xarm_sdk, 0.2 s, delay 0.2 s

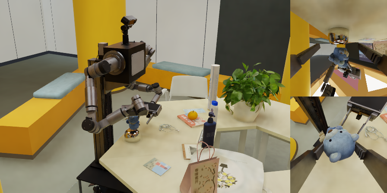R 232 -214 165, -34 62 -71, 88 48 0, 56. L 227 -71 81, -10 -92 -39, 99 -12 1, 92. Base. Camera 885 -1638 887, -35 87 -34, 93 37 0
right.set_servo_cartesian([232.1, -214.4, 165.5, 179.6, -44.8, 119.1])
right.set_gripper_position(518)
left.set_servo_cartesian([227.4, -70.7, 81.0, 178.9, 67.3, 82.3])
left.set_gripper_position(847)
base.move(0.0, 0.0, 0.0)

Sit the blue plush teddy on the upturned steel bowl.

right.set_servo_cartesian([227.6, -213.7, 148.8, 179.6, -44.9, 118.9])
right.set_gripper_position(341)
left.set_servo_cartesian([227.6, -70.7, 81.0, 178.8, 67.3, 82.3])
left.set_gripper_position(850)
